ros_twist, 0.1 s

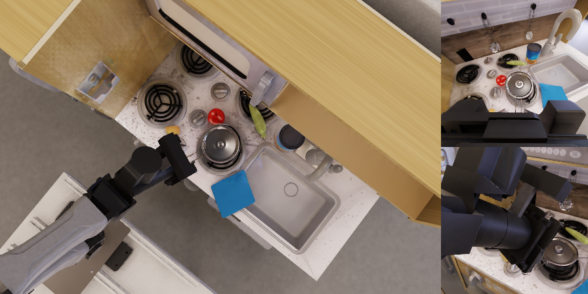R 297 -59 90, 74 -28 -61, -38 -92 -5, 42. Camera 310 -155 951, 6 5 -100, 62 -79 0

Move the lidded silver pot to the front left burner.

twist: {linear: {x: 0.000, y: 0.000, z: 0.000}, angular: {x: 0.03, y: 0.00, z: -0.02}}
gripper: {position: 0.043}
